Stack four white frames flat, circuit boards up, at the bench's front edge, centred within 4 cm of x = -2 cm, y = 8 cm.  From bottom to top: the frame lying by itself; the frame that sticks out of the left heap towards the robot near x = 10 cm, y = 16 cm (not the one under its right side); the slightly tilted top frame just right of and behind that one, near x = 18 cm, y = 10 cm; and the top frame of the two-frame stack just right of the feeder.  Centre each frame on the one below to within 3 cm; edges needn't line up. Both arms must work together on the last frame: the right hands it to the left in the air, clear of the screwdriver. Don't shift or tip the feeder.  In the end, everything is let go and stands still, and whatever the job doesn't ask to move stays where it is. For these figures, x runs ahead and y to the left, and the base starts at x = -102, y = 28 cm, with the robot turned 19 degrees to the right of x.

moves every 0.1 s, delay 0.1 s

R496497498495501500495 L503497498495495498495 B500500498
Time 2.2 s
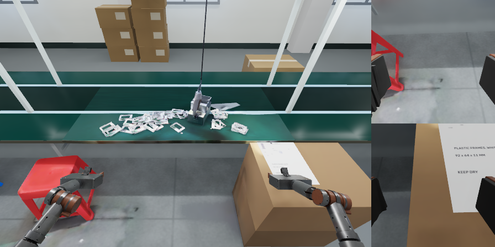C542 R617701376501568573600500499072e618654245 L384701376499568573600504499072e380653246 E500541

R492498493490503500495 L504494496490490495495
R490495494490503501491 L506492497490489494491
R490494495490503501491 L506492497490489495491
R490495496490503501491 L506493496490488495491
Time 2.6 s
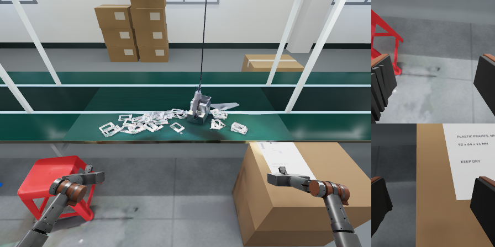C542 R614700373503578563600499496062e613654251 L386700373494578562599499511061e387654252 E500541

R489495496490503501491 L507492497490488494491
R490494495490503500491 L507492497490489494491e510496526
R489494496490502500491 L506492497490489495491e506495527
R489495496490502501491 L506493497490489495494
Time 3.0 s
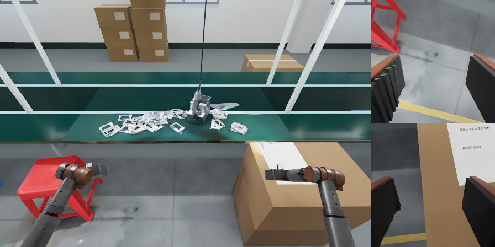C542 R611697371506587549600498491048e608653260 L389697371491588547595494530047e394652262 E500541

R489495495490503501491 L507492497490489495500
R490495495490503500491 L507492497490488495500
R489495495489503501491 L506492497490488495500e502490528
R489494495489503501491 L507492498490489494500e498490528
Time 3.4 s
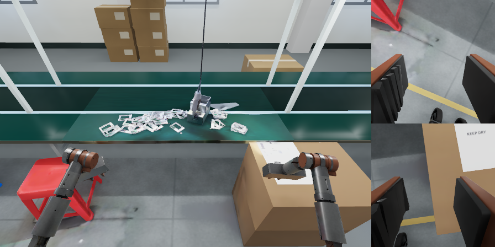C542 R607694369507594535599497487034e603651270 L393694369491595530588494546043e400649274 E500541

R489494496490502500491 L505493497489489495500
R488494495490502500493 L506493497489488495500
R489494495490503501500 L507492498490489495500
R489495496489503501500 L507492498490489494500e500487523
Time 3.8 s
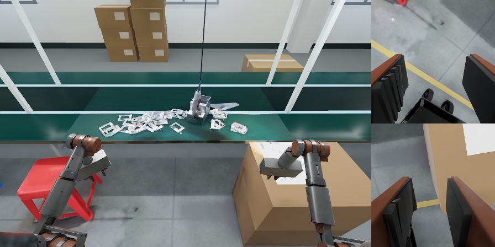C542 R603691366508598519599495484024e600647280 L396691366494599512579497561043e401644285 E500541

R489495496489502500500 L507492497490488494500e498487522
R493497498495501500500 L503495499495493497500
R497500500 L500499502
R498502498
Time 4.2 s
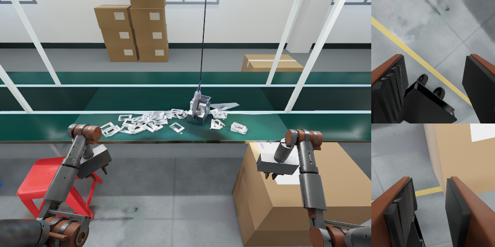C542 R600689366508599508598494482023e597643288 L398688366500600500571500570043e402640292 E500541

R498502498
R498502498
R499501499
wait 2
B505500500
B510499500
B515499500
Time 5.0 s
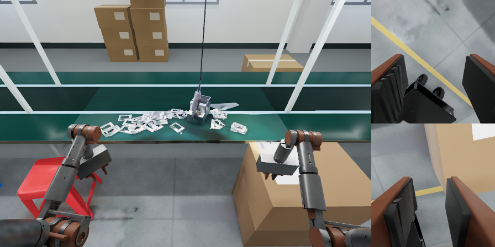C542 R600689365508599507598494482023e597643288 L398689366500600501571500570043e402640293 E500541

B518498500
B519498500
B519497500
B519497500
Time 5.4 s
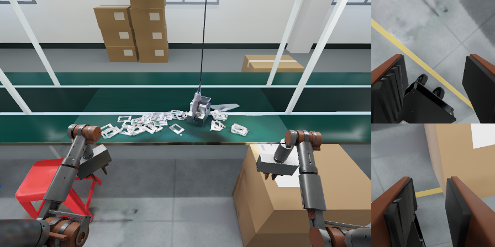C540 R598688371508599507598494482023e595643293 L396688371500600501571500571043e401639297 E500541

B519497500
B520497500
B520497500
B520497500
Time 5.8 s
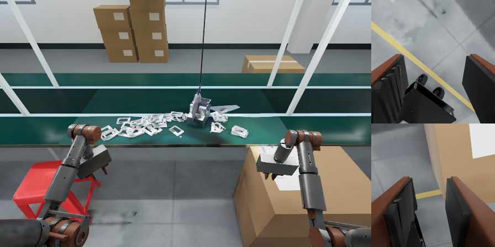C541 R601689364508599507598494482023e598643287 L399689365500600501571500570043e403640292 E500541

B519497500
B519497500
B519496500
B519496500
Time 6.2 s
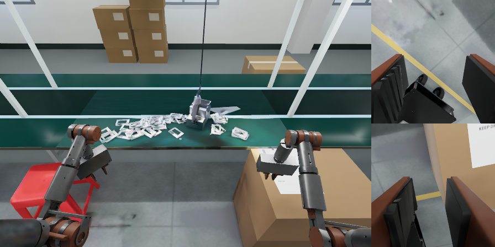C541 R603687368508599507598494482023e600641290 L401687368500600501571500571043e406638295 E500541

B519496500
B520497500
B520497500
B520497500
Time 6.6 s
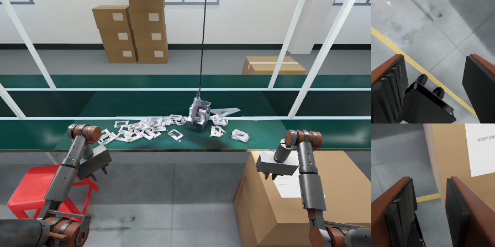C541 R602687365508599507598494481023e599641287 L401686366500600501571500570043e405638292 E500541

B520497500
B519497500
B519497500
B519497500
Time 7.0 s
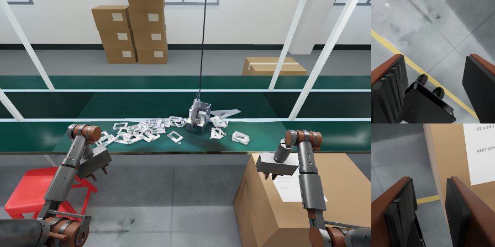C542 R602688366508599507598494482023e600642289 L401687366500600501571500571043e405638293 E500541

B519497500
B519497500
B519497500
B519497500
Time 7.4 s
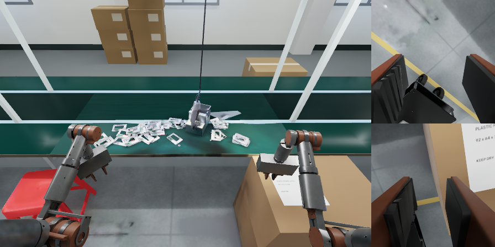C541 R600687367508599507598494481023e596641289 L398687369500600501572500570043e402638295 E500541

B520497500
B520497500
B520496500
B519496500
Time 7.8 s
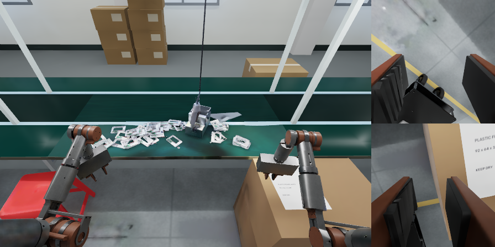C541 R602687368508599507598494482023e599641290 L400687368500600501571500571043e404638295 E500541

B519496500
B519497500
B519497500
B520497500
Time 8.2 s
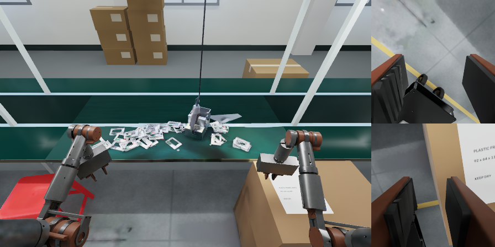C542 R603689367508599507598494482023e600643289 L401688366500600501570500571043e406639293 E500541

B520497500
B520497500
B519497500
B519497500
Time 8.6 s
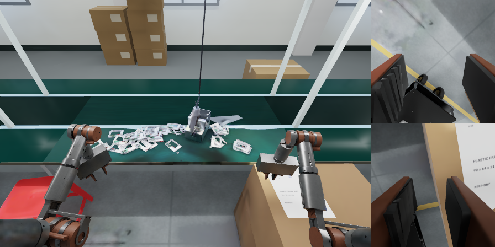C541 R603685369508599507598494481023e600639291 L402685370500600501571500570043e406636297 E500541

B519497500
B519497500
B519497500
B519497500
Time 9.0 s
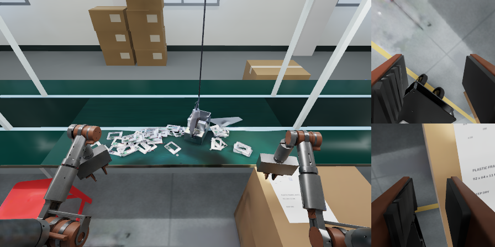C541 R601689369508599507598494483023e600643292 L400688367500600501570500572043e405640293 E500541

B519497500
B520496500
B520496500
B520496500
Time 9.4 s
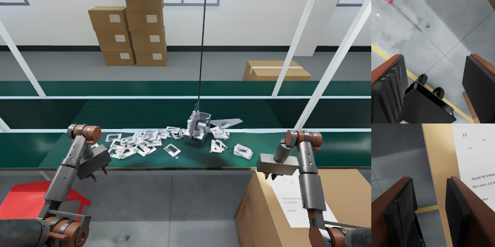C541 R598685367508599507598494482023e596639290 L397684367500600501571500571043e401635294 E500541

B519497500
B519497500
B519497500
B519497500
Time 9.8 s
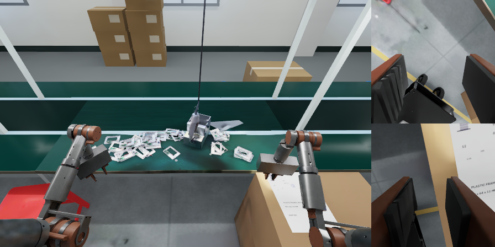C542 R605687365508599507598494481023e601642287 L403687366500600501571500570043e407638293 E500541

B520497500
B520497500
B520497500
B519497500
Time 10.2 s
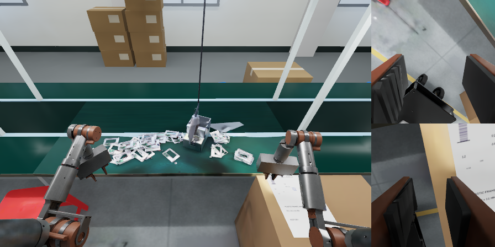C541 R599687367508599507598494480023e594641289 L397686371500600501572500569043e400638297 E500541

B519497500
B519497500
B519497500
B519497500
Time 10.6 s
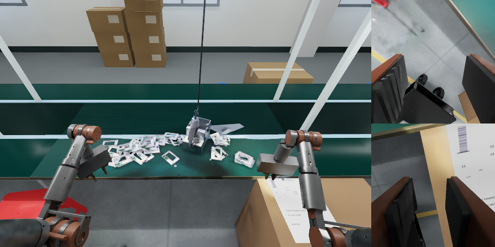C543 R599690363508599507598494481023e596644285 L398690364500600501571500570043e402641291 E500541

B519496500
B520496500
B520496500
B520497500
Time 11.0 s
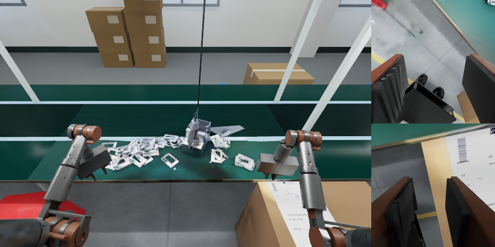C542 R601689368508599507598494482023e598643290 L399688368500600501571500571043e403640294 E500541

B520497500
B519497500
B519497500
B519497500
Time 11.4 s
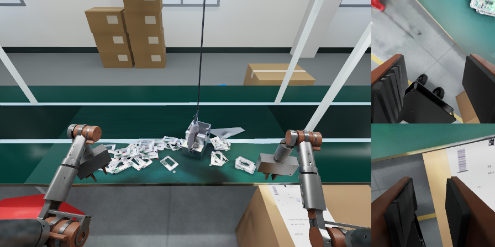C541 R602687370508599507598494481023e599641292 L401686371500600501571500570043e404638297 E500541

B519497500
B519497500
B519497500
B519497500
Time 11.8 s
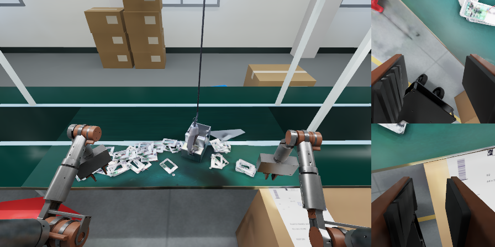C542 R604687368508599507598494481023e600641290 L402687369500600501571500570043e406638296 E500541

B520497500
B520497500
B520497500
B519496500
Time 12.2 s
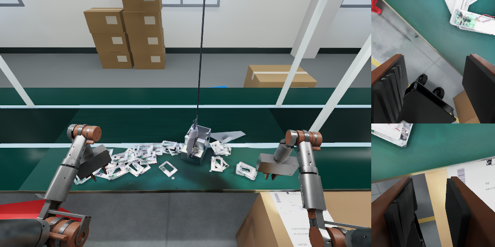C541 R602686367508599507598494481023e598640289 L400686369500600501572500570043e404637296 E500541

B519496500
B519496500
B519497500
B520497500
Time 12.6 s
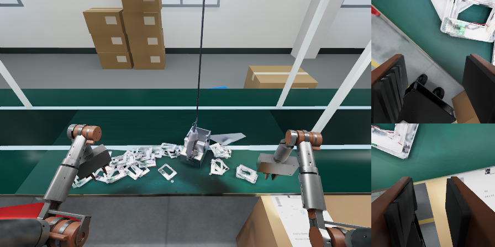C541 R600687373508599507598494482023e597641295 L399687373500600501571500570043e403638300 E500541

B520497500
B520497500
B519497500
B519497500
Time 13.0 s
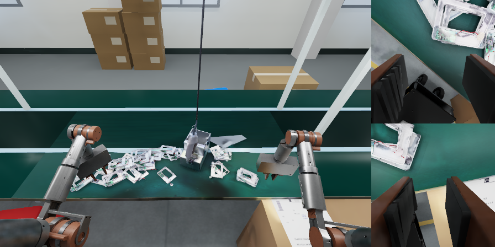C541 R603687368508599507598494482023e600641290 L401686369500600501571500570043e405638295 E500541

B519497500
B519497500
B519497500
B519497500
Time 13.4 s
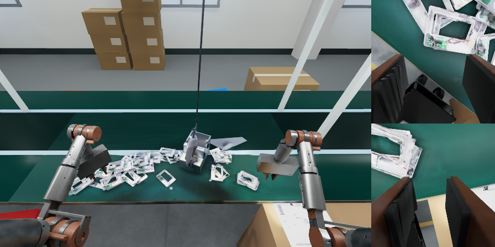C542 R598688365508599507598494481023e594643287 L396688368500600501572500570043e400639294 E500541

B519497500
B520497500
B520497500
B520496500
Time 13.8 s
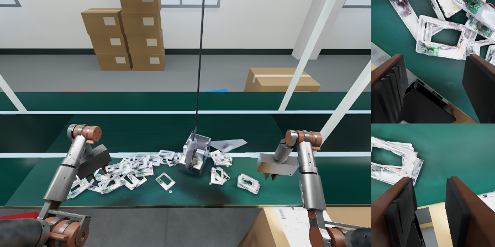C542 R600689367508599507598494481023e597644289 L399689368500600501571500570043e402640295 E500541

B520496500
B519496500
B519497500
B519497500
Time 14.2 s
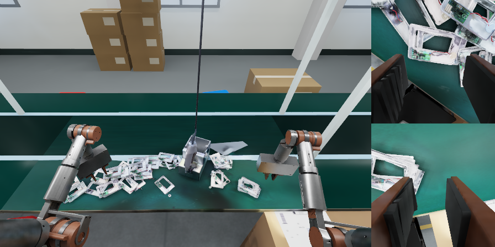C541 R599689368508599507598494482023e597643291 L398688368500600501571500571043e402639294 E500541

B519497500
B519497500
B519497500
B520497500
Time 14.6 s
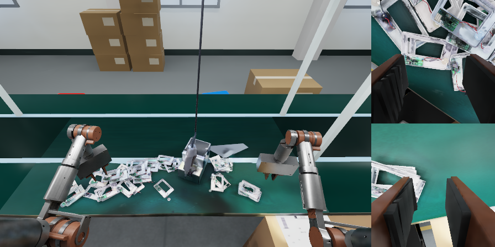C541 R596688367508599507598494481023e593642289 L395688368500600501571500570043e398639295 E500541

B520497500
B520497500
B519497500
B519497500
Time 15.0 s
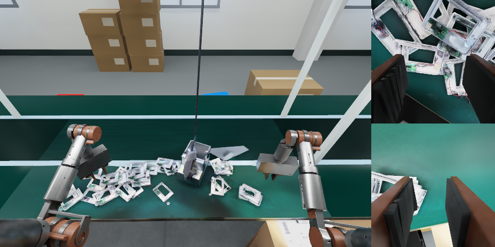C541 R601691364508599507598494483023e599645286 L400691363500600501570500571043e404642289 E500541

B514497500
B509498500
B505498500
hold
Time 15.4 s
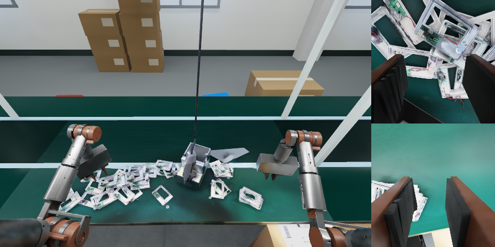C541 R601689367508599507598494481023e598643289 L399689369500600501572500570043e403640296 E500541

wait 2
L508502500e503500500
L528511501499500501500e509500499
L555522499e518499498
L576529495498501500500e526499495
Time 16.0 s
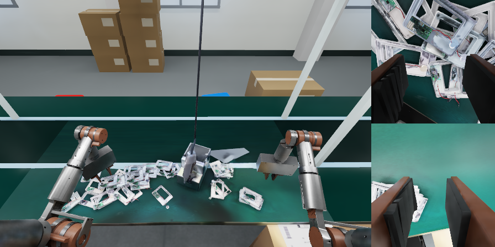C541 R601689367508599507598494481023e598643289 L408692370500600500570500571043e406640295 E500541

L590531489e531497495
L596529482e532496494
L593525477e531496493
L580520475501501500500e528495493
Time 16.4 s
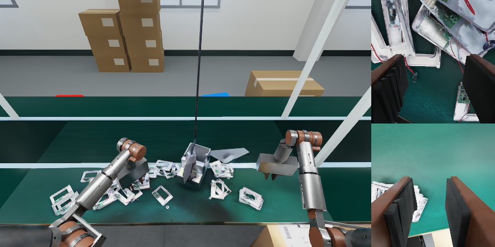C541 R601689367508599507598494481023e598643289 L446705364500600499570501571043e418639293 E500541

L561514478e522496493
L537507486e514497496
L514501495e505499498
L502500499
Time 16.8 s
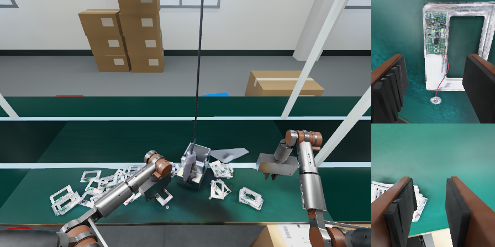C541 R601689367508599507598494481023e598643289 L468711356500600499571501570043e427637291 E500541

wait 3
L499501500
L498502501
L498503501e486501508
L499503501e482501511
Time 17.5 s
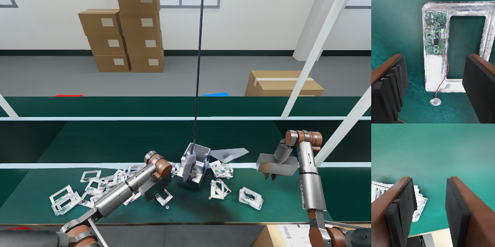C541 R601689367508599507598494481023e598643289 L468712356500600499571501571043e426637292 E500541

L497502502
L497501502500499500500
L498502501
Le485498511
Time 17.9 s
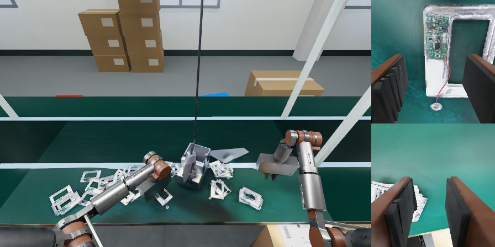C541 R601689367508599507598494481023e598643289 L467713356500600499571501571043e421637295 E500541

L500501500e483498513
L497502501
L499502501
L500502500
